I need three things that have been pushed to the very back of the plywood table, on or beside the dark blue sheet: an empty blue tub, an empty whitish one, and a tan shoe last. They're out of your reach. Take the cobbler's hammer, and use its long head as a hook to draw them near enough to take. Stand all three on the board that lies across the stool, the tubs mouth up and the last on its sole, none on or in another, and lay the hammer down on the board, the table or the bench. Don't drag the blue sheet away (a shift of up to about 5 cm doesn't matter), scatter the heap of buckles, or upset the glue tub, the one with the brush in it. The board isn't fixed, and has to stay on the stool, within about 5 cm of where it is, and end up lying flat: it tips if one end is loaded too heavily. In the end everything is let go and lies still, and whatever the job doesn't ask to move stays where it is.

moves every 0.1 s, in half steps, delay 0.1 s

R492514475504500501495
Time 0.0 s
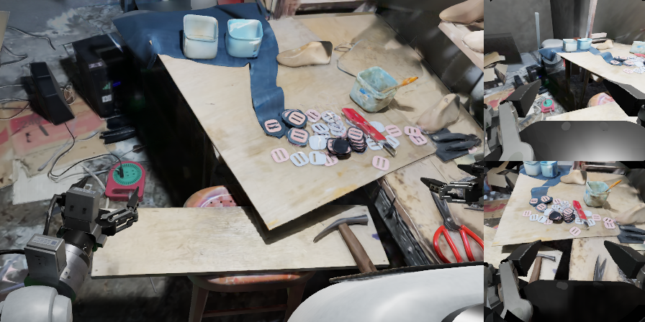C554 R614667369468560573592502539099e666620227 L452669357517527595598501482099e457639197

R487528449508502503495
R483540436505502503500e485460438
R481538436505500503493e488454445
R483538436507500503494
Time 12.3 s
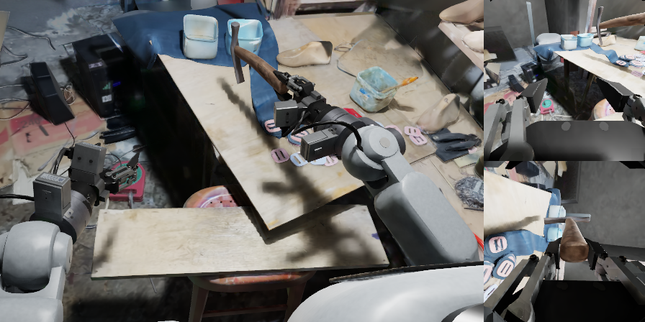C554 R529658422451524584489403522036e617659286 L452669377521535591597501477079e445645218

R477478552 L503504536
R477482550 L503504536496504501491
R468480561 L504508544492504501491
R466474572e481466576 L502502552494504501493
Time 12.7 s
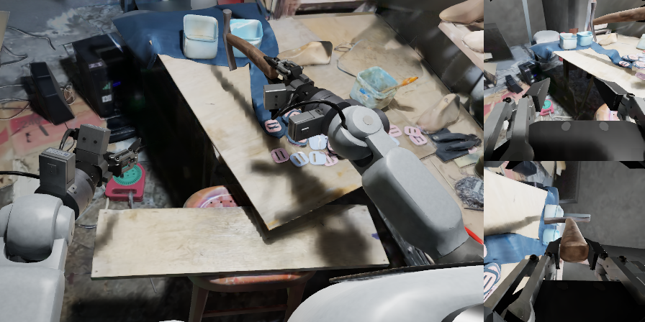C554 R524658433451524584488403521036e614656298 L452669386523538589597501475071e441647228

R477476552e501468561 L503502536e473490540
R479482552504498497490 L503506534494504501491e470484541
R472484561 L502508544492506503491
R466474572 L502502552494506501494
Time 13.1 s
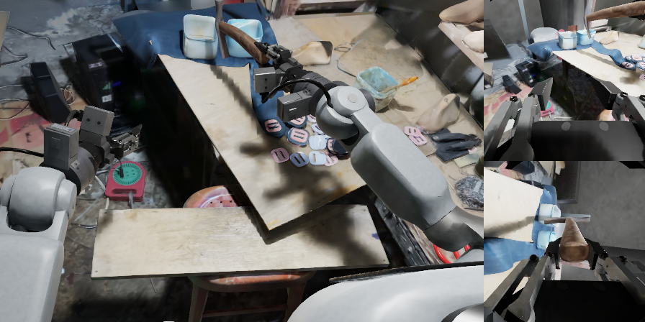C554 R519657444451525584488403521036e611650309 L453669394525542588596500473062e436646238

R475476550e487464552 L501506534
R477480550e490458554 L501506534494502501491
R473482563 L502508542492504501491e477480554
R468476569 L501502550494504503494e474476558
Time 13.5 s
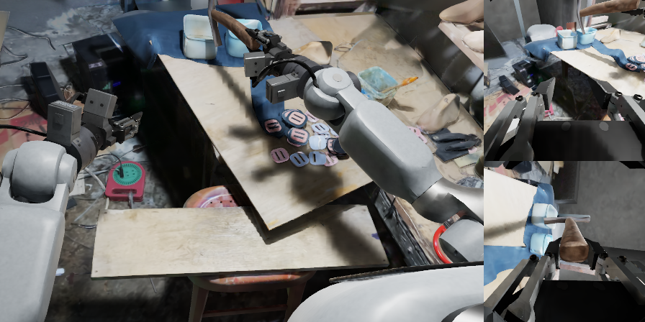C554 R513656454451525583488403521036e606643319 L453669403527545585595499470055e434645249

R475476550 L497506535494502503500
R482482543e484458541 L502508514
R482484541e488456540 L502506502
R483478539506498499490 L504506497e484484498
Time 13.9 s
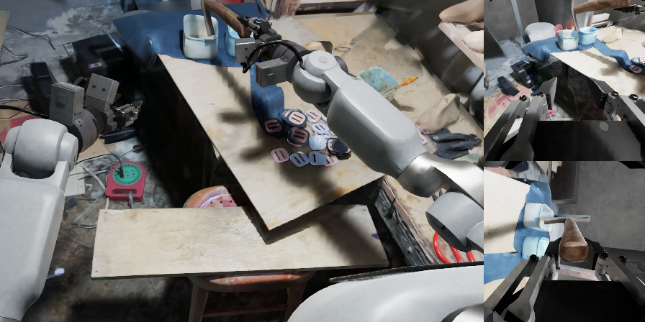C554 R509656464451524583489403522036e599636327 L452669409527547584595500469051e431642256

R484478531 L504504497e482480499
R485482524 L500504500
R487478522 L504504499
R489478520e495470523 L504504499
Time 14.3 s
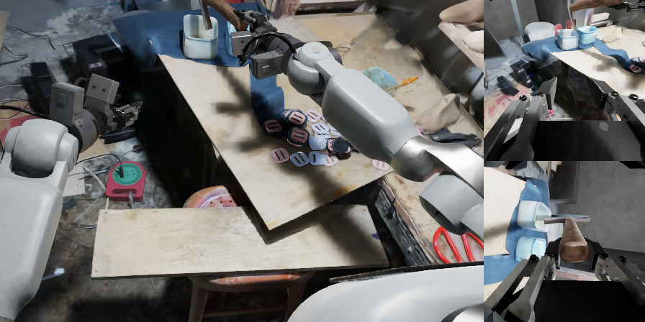C554 R507655469450524583488403521036e595631331 L453669409528547584595500469051e429640256

R488478518e497468523 Le482480499
R490478518 Le478476499
R490478518 L496500501
R488478512
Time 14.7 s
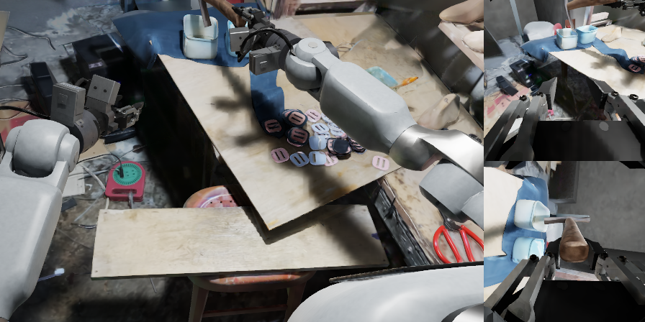C554 R506655472451524583488403521036e594627334 L453669409528547583595500468051e427638256

R491476507
R495478505e503488510
R493478505e503488508
R495476505
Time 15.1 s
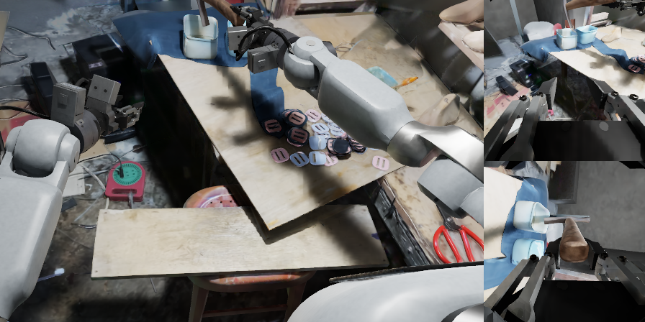C554 R505655472450524583488403521036e593626335 L453669409528547583595499468051e427638256

R497478505
R494482503
R496488503
R496494501
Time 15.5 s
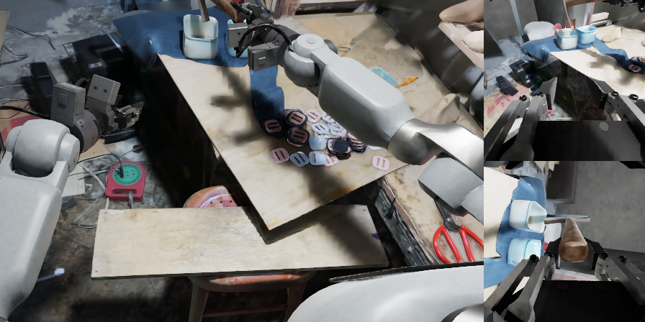C554 R505653473450523584488403519036e593625336 L453669409528547584595500468051e426637256

hold
hold
hold
hold
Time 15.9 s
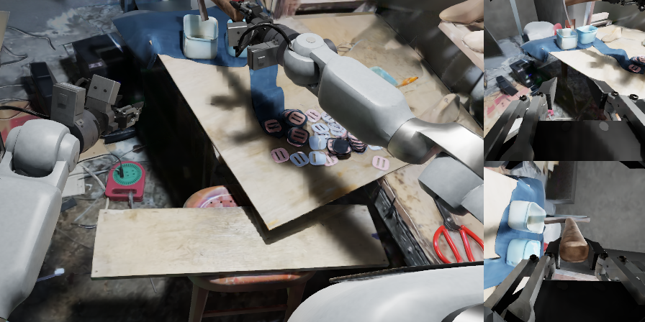C554 R504652473450522584488403519036e593625336 L453669409528547584595500468051e426637256

R504530499
R506560499498498500490
R508562497
R511568494
R505566493500498500490
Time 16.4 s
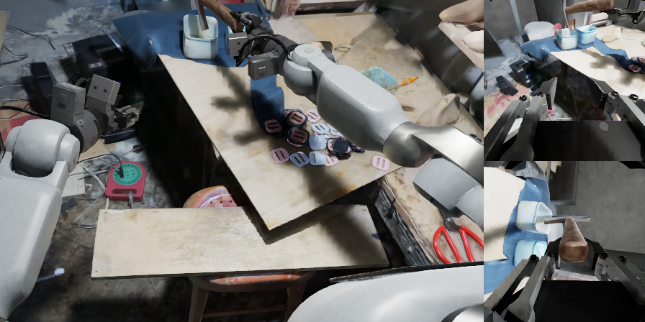C554 R505660473449522583489403519036e591626335 L453669409528547584595500468051e426637256

R503570479e497510494
R512562474
R515538462
R509520452
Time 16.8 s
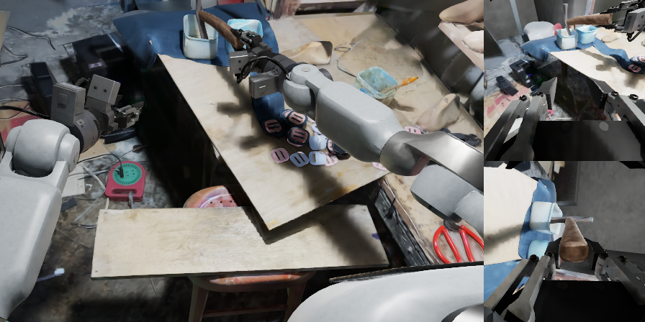C554 R506671470449523583488403519036e592628333 L453669409528547584595500468051e426637256

R505510439500500500490
R504508431
R501506423500500502490e566530470
R503504421500502502490e564524470
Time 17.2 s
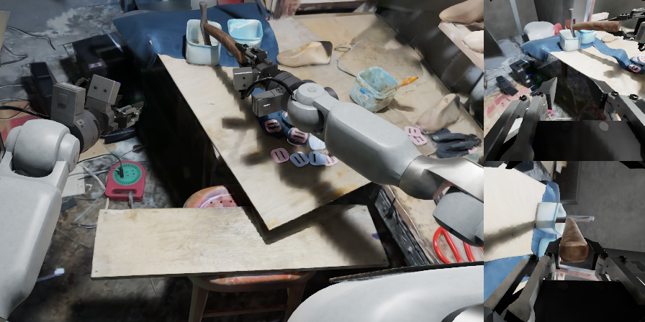C554 R510674459450523584489403520036e603636327 L453669409528547584595500468051e426637256

R497502440
R497502440498500500490
R508502432498504500490
R506504445
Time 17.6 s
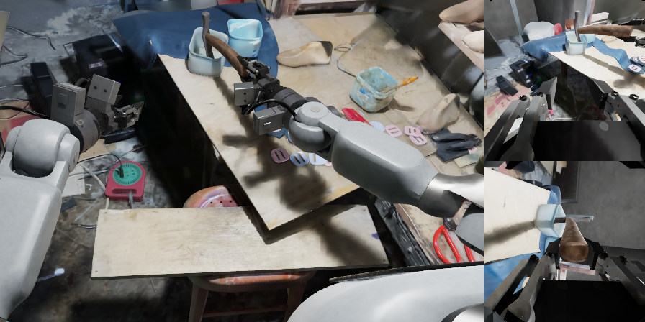C554 R511674447452522585490403520036e613639322 L453669409528547584595500468051e426637256

R500506441500500500490
R508500432500504500490
R506506443
R502506441
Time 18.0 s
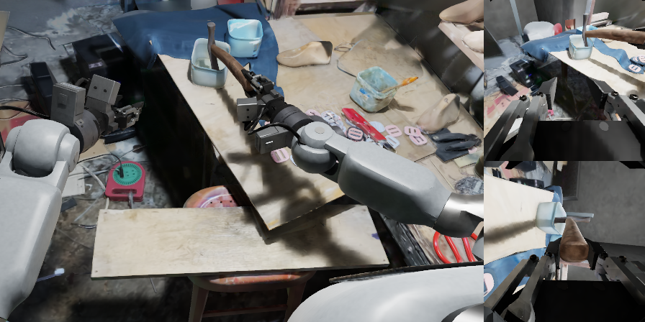C554 R513674435455523586490403520036e620643316 L453669409528547584595500468051e426637256

R509500434500502500490
R508506444
R504506441500502500490e512528454
R511502434500504500490e512534442
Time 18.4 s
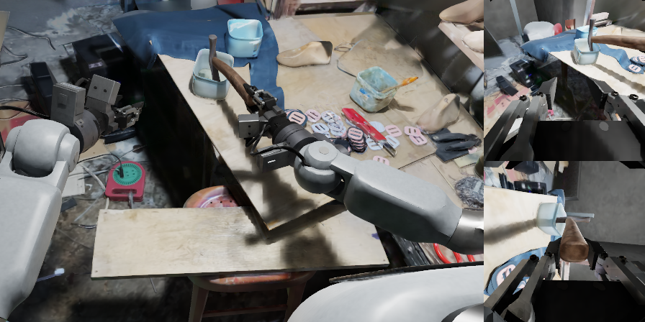C554 R515674424456522587490403520036e624645311 L453669409528547584595500468051e426637256

R510508446
R505486467498502500490
R507466481e500514474
R499442496e493514481
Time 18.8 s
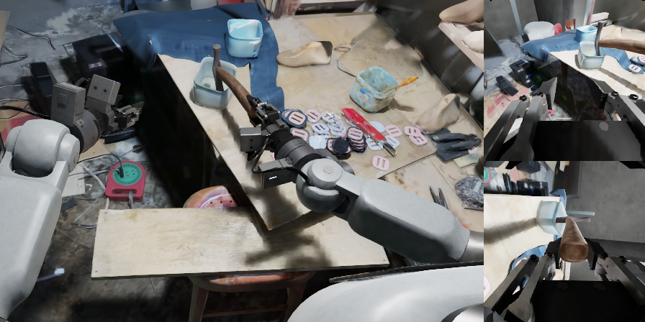C554 R517673416458523588490403521036e626649304 L453669409528547584595500468051e426637256

R497430510
R507414523502502502490
R512408525502504502490e491498507
R530442538502506502490e485510492
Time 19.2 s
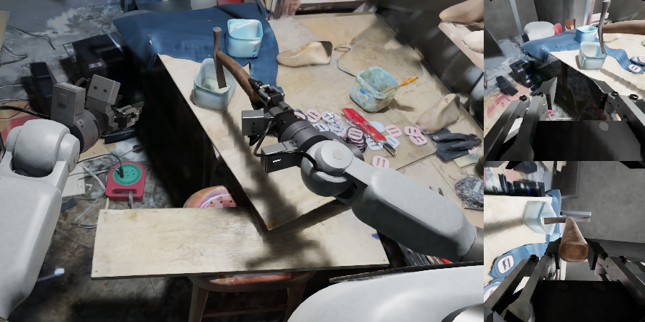C554 R517660418458524588490403522036e626649304 L453669409528547584595500468051e426637256

R541476549501508504490
R550504551500510500490
R550506553500510498490
R551500557500508498490e485508496
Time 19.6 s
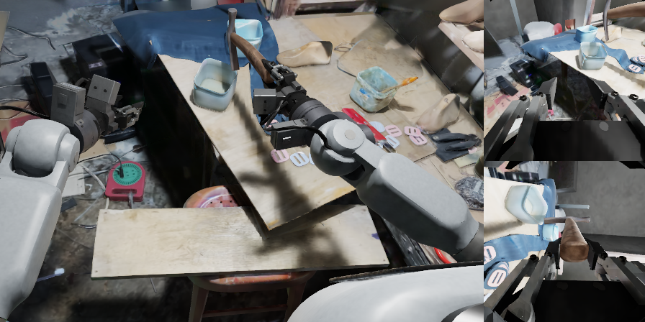C554 R524655426462523590492403521036e624650304 L453669409528547584595500468051e426637256

R555502561500510500490e483510494
R540510541498508502490
R538512539500506498490
R541504549500508498490
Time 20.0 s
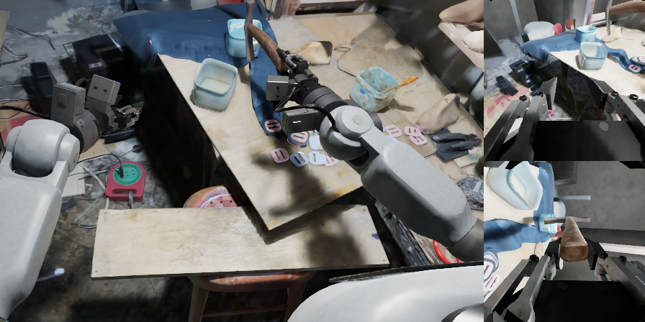C554 R532656436467523591493403522036e622650305 L453669409528547584595500468051e426637256

R555502561500510500490e488496512
R538502541500506500490e488500504
R538506541500508500490
R543506548500508500490
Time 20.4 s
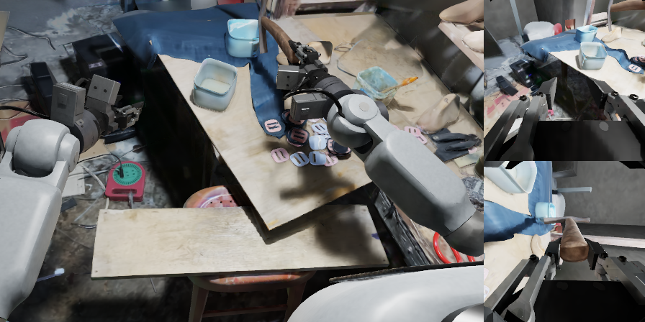C554 R540656445471523593494403522036e620649307 L453669409528547584595500468051e426637256

R553504559500510500490
R540502541500508500490
R536504539500506500490
R539506549500506500490
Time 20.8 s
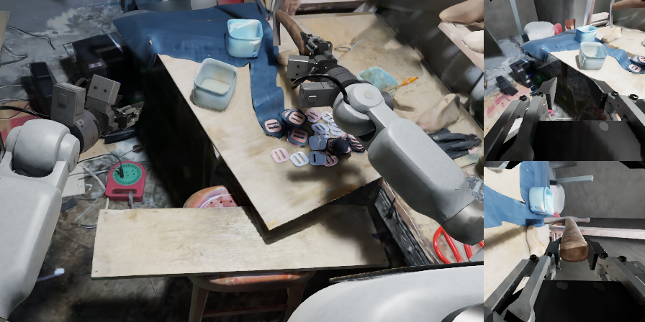C554 R548657455476523594495403522036e619648310 L453669409528547584595500468051e426637256

R555506561500510498490
R540504541500508500490
R536504539500508500490
R539506547500508500490e498478529
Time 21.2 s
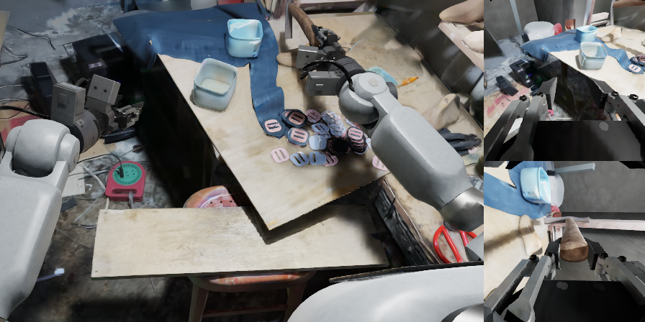C554 R556658464481523595496403522036e617645315 L453669409528547584595500468051e426637256

R550504555500508500490e499472535
R542504540500506498490
R533508532500506498490
R529506530
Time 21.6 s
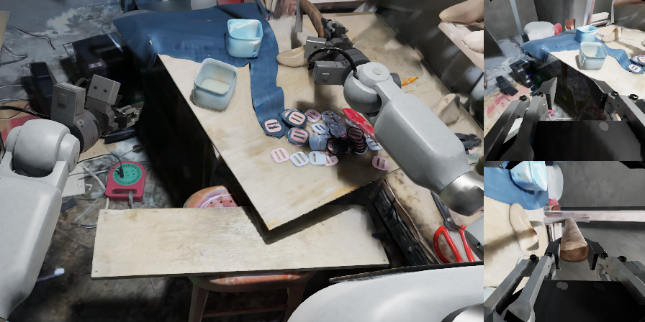C554 R563659473485523596497403522036e616641320 L453669409528547584595500468051e426637256

R526502529500504500490
R526502525
R519502519500504500490
R516502514e504484514
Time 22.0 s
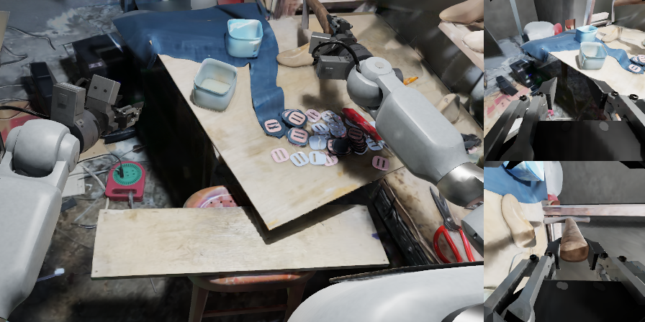C554 R567659478487522597498403522036e615639322 L453669409528547584595500468051e426637256

R514502512e508484513
R514502512500502498490
R514502512
R512502512500502498490
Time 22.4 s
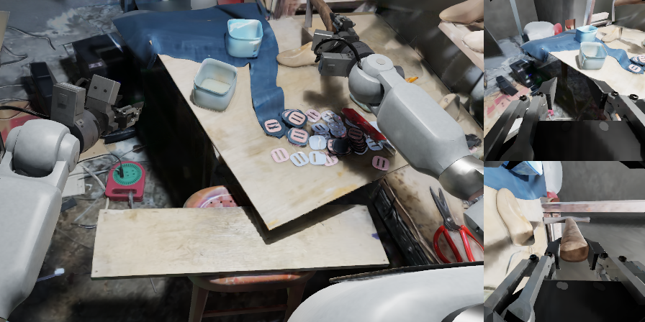C554 R570660480488523597498403523036e615637325 L453669409528547584595500468051e426637256

R507500509
R505500503
hold
hold
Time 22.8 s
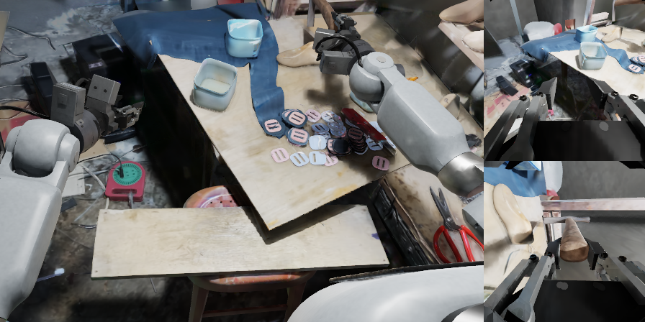C554 R571660482489523597498403523036e614636325 L453669409528547584595500468051e427638257

hold
R498526500500504500490 L523506517496500503500
R494550501500508500490 L547512534492502503500
R493564497498510498490 L560512538492504501500
R499566496498508498490 L554516537490502503500
R500564498498506498490 L554516541490500503500e509494563
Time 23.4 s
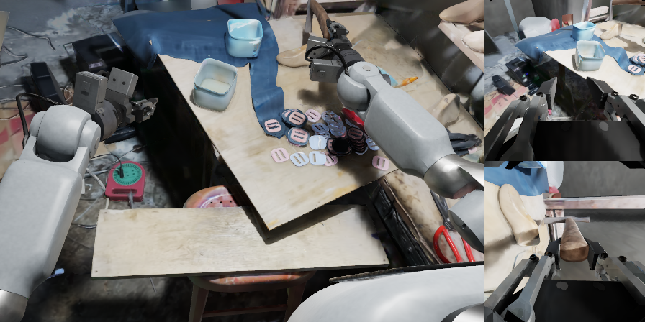C554 R569667482494522597499402522036e608637326 L461671415528552581595500468051e430639265

R500560498498506498490 L556514538492502501500e505488560
R504550497 L552516537490502503495
R506540499e491492509 L556516538488502504495
R508536497e497490508 L558514536490504503500
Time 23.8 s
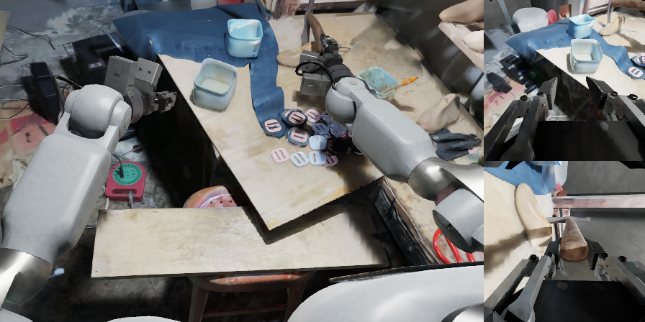C554 R568678481497522597500403522036e603637326 L472674423527558577594500467049e433638277

R506520483 L552514539490502503500e511476563
R506508471 L552518541490500503500e500456571
R501504467 L550514537491502505500
R499502466 L550516537491502505500
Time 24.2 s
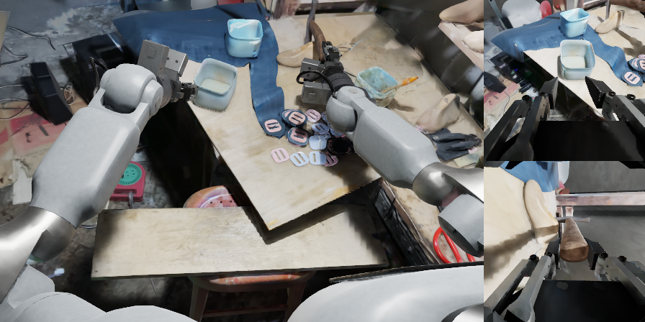C554 R570681478498522597499403522036e606639324 L483677431527564572594499466047e436634291

R499500462 L556518540491502505500
R499500462 L552518537491502505500e522456568
R499500462 L550516535488502504495e526454569
R500500462 L546514540491502505495
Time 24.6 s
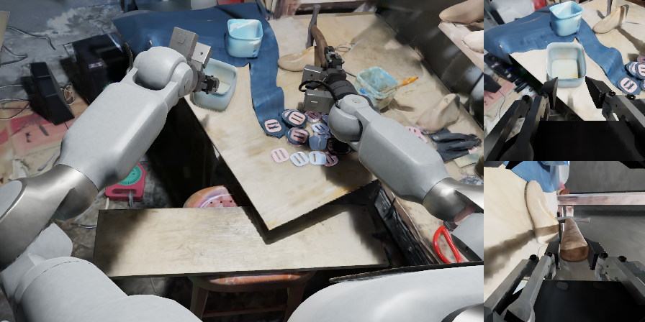C554 R571680471498522597499402522036e612643319 L494680438526569567594499465047e440627304

R501502465 L546514536493502505500
R499504478 L525514519494500503500e520468538
R499504480 L516512516494498503500e515468532
R501504480 L517508520494500503500
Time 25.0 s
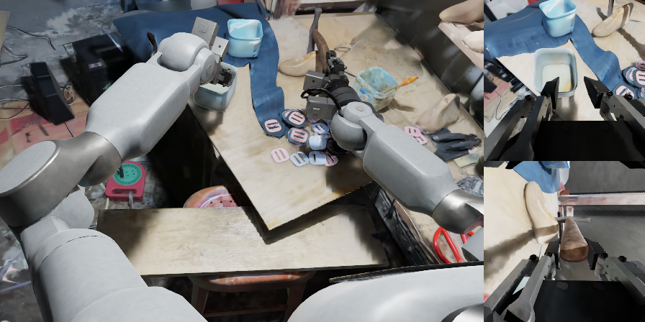C554 R571680466497522598499402522036e616645315 L502682444525573564593499464043e447621315

R501504480 L527506518
R500504484 L520508513496500503500
R500506486 L516508510e514468526
R500506488 L516504510496502503500e510462525
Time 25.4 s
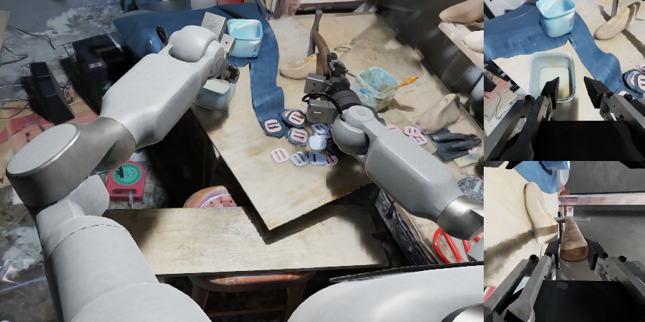C554 R571679463497522598499402522036e618646313 L506683447524575562593499464043e451617319

R502506488 L508504511
R502506488 L513506508
R502506488 L517508504496502501500
R501506490e494512485 L513504504e509468519
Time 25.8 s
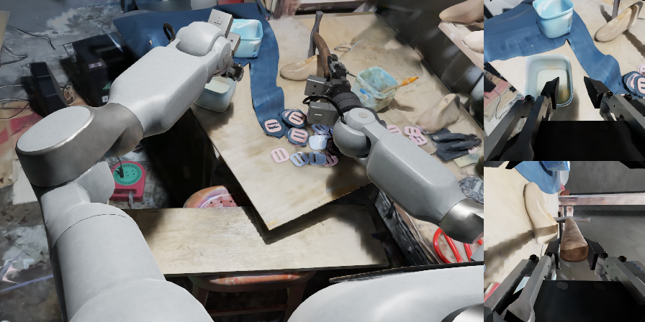C554 R571679461497522598499402522036e619647311 L508684449524576560593500464043e453613323

R501506494e490512487 L507500503e502470514
R503508495 L496500503
R502506498
R502506498
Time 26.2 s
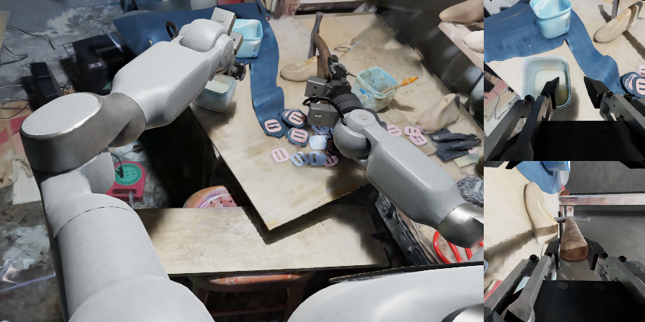C554 R571679461497522598499402522036e619648310 L509684450524577560593500463043e454609325

R502506498
R502506498
hold
hold
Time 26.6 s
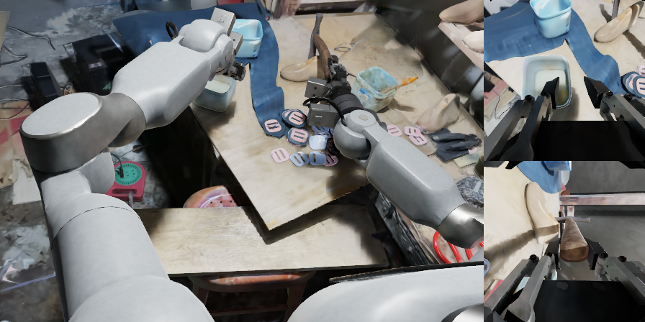C554 R571680460497522597499403522036e619648310 L509684450524577559593500463043e455610325

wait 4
R521500507500508500490 L503522510500496500495
R542500514500514500490 L507544519500494500495
R547496501500512500490 L505558518498492500495
R538488486502506502490 L497556519498492500500
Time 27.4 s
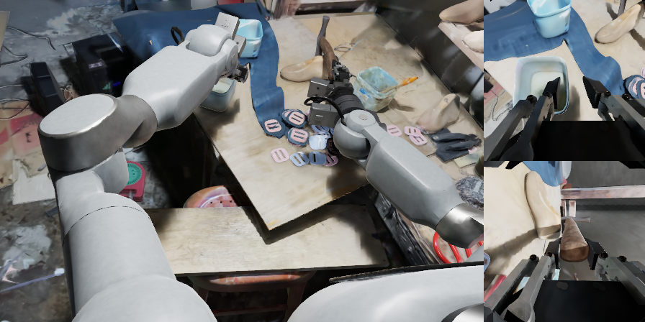C554 R576681461503523597500403523036e618649309 L512689452523576560594500465039e459611327

R523490466 L494548517500494500500e538502515
R516494455e517522453 L496542513e534498513
R507492452e511524450 L492534511
R501490451 L496528513
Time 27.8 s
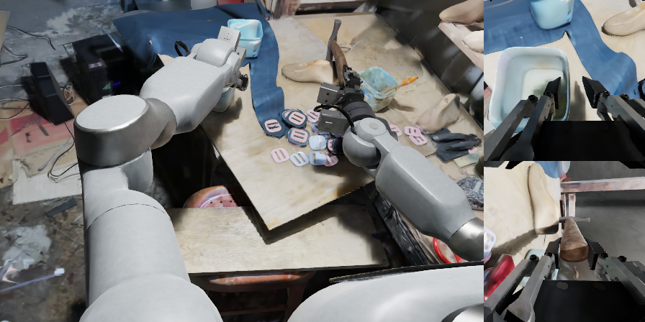C554 R581680454504523597501403523036e623651303 L512698455521576561595499468038e467613329

R497488452 L493520505
R493488452 L492510499
R485490454e489524451 L494502501500498500463
R477492453e476528449 L496502501500498500463
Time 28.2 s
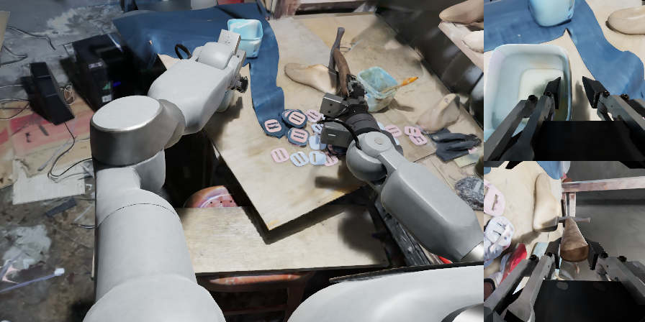C554 R581679445505523597501403523036e625654295 L512701456521576561595499468032e471613330

R475496453 L494502501500498500474
R476492457 L498502498500498500493e499488504
R487474478e484512474 Le499488504
R497458496e481510483 L497502496
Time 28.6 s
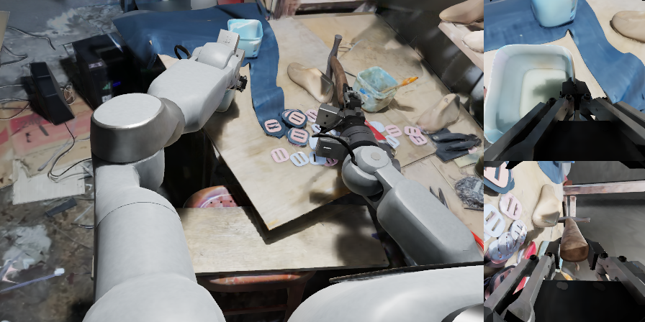C554 R577679436505523597501403523036e623658287 L512701457520576562595499469003e471612330

R511436508
R512422512
R506440511e486502504
R500434512e476506503
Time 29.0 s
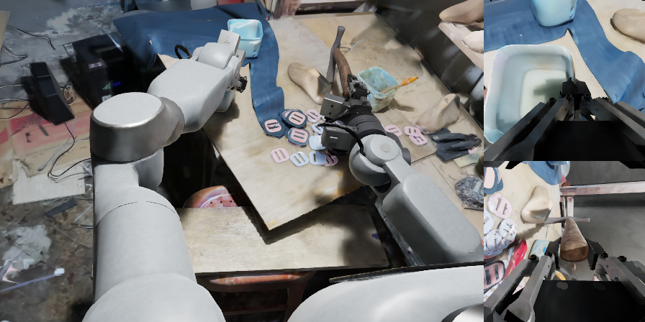C554 R578669437504523597501403523036e622658286 L512701457520576561595500469003e470612330

R499436508
R499434510
R501450510 L497476492
R503482504e475508496 L496452484e453468497
